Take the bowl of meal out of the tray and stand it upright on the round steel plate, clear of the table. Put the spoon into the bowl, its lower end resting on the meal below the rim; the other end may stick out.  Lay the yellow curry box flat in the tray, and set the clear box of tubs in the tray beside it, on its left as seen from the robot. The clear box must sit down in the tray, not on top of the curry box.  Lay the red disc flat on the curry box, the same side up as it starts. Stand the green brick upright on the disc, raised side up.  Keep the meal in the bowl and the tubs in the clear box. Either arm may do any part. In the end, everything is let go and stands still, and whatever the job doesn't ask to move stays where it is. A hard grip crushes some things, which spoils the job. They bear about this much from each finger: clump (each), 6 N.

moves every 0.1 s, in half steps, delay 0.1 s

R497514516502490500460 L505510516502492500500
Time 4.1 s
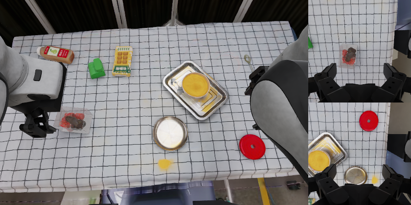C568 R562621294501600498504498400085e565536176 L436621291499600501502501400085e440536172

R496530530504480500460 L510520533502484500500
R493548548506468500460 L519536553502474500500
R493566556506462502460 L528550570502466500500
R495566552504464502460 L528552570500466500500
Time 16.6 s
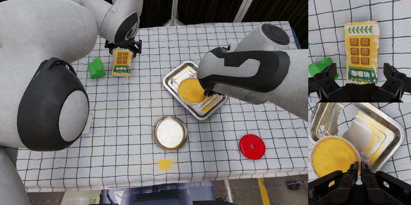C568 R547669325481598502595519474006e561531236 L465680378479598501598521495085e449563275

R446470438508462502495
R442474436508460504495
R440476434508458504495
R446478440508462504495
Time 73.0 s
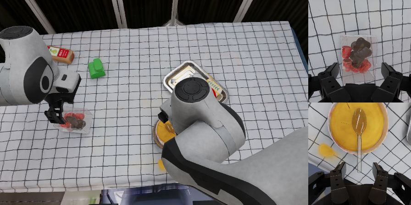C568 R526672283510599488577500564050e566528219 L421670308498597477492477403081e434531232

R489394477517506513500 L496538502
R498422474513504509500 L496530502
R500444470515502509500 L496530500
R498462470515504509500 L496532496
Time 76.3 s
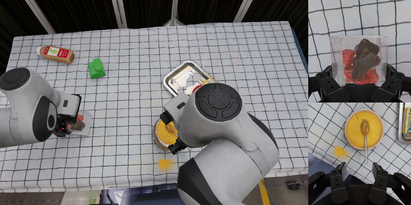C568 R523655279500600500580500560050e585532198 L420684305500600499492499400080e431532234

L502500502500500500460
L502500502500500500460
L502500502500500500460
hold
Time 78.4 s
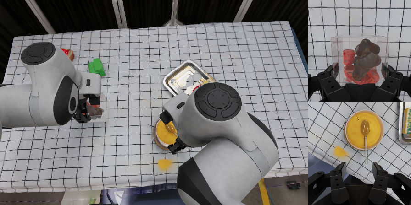C568 R522655279500600500580500560050e585532198 L442669314501600501506501400078e441530226

L568492532496480502490
L572496537496480502490
L572496539496480502490
L566498536496482504490
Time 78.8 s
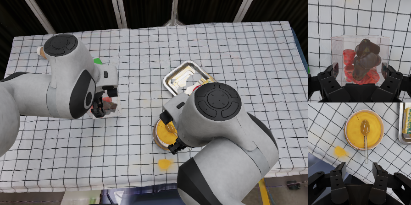C568 R522655279500600500580500560050e585532198 L454668318502600501515501401078e442530229

L570498538496482504490
L574496541496480504490
L566496540496480504490
L569496542498480504490
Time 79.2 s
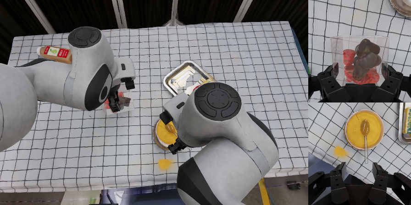C568 R522655279500600500580500560050e585532198 L466668323502600501523500403078e442532234

L571498545498480504490
L566498540498480504490
L569498542496480504490
L571498545496480504490
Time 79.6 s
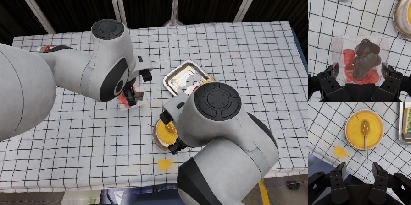C568 R522655279500600500580500560050e585532198 L478668328502600501531500405078e442534240

L563496544498482506490
L567498546498480506490
L569498548498480506490
L561498548498480506490
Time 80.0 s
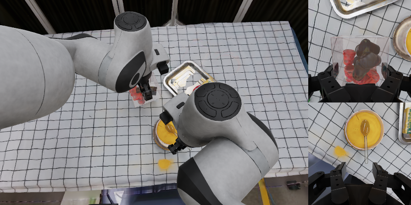C568 R522655279500600500580500561050e585532198 L490667332503600500538499407078e444537246

L563498550500480506490
L565498552500478506490
L559498550500480506490
L563500552500480506490
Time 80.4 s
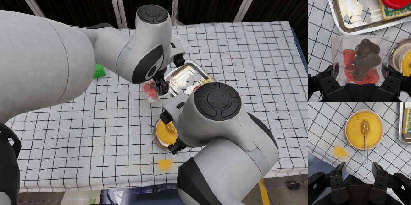C568 R522655279500600500580500561050e585532198 L502667337503600500545498411078e447541253

L565500556500480508490
L559502554500480508490
L563506556500480508490
L566508558500478508490
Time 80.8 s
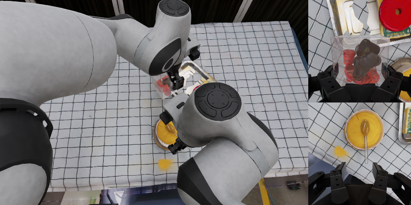C568 R522655279500600500580500561050e585532198 L514667341503600499552498415078e451546258

L557510556501480508490
L557518556502480506490
L553524555502480506490
L533520548501484508490
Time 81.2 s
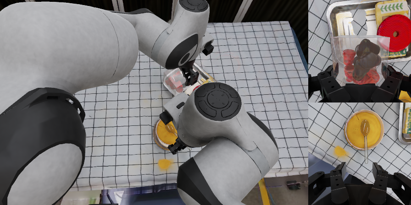C568 R522655279500600500580500561050e585532198 L526669346503600499559497419078e456552264

L523528544501484508490
L514532539501484508490
L504526534501486508490
L496526532503490508490
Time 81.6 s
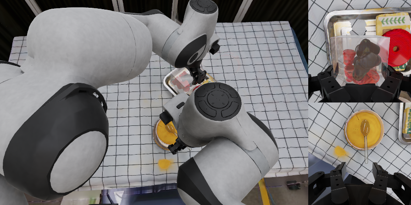C568 R522655279500600500580500561050e585532198 L532674348503600498563497423078e461558268

L490524527503492508490
L488516525503492508490
L486514525504494506490
L486512525506494506490
